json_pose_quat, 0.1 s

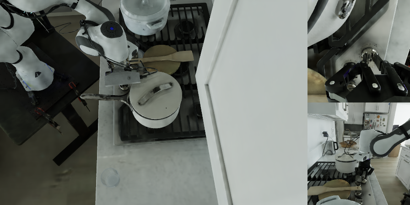R 469 214 49, -1 0 -100, -66 -75 0, 24. Camera 961 -126 983, -31 34 -89, 75 66 -1
{"arm": {"position": [0.469, 0.214, 0.049], "rotation": [0.000, -0.935, 0.353, 0.003], "gripper": 0.024}}

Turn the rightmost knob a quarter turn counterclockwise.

{"arm": {"position": [0.467, 0.214, 0.049], "rotation": [0.002, -0.935, 0.353, 0.000], "gripper": 0.038}}
